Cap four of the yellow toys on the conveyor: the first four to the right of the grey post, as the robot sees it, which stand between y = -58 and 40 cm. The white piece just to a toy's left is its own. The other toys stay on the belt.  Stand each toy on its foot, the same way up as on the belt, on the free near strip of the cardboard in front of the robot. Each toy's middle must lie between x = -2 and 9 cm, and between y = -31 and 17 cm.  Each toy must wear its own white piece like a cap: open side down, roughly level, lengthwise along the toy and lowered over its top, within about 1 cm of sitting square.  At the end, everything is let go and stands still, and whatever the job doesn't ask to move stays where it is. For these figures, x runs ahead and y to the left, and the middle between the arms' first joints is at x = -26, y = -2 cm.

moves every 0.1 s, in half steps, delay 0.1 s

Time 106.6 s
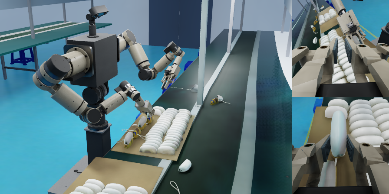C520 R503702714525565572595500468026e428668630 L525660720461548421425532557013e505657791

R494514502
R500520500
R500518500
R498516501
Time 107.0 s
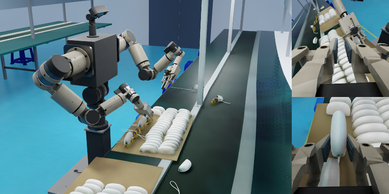C520 R502706714524564573595500468026e426669629 L525660720461548421425532557013e505657791

R498508501500500500527e503498484
R500502500500500500527e505498483
R501502497497500499523
R500500500499500498506
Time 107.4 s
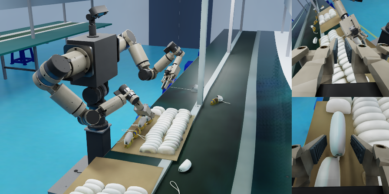C520 R502707714524565572595500468052e427669628 L525660720461548421425532557013e505657791

hold
hold
hold
R500488500
R500476500
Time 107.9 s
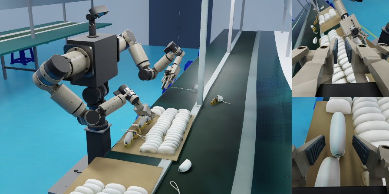C520 R502707715525564572595500468052e427669628 L525660720461548421425532557013e505657791

R502472499
R502472499
R500472500
R500472500
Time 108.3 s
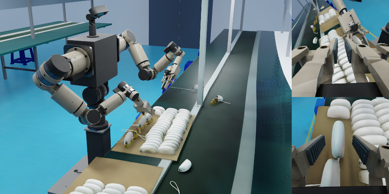C520 R502701714524565572595500468052e428668627 L525660720461548421425532557013e505657791

R500472500
R501472502
R503472501
R502472499
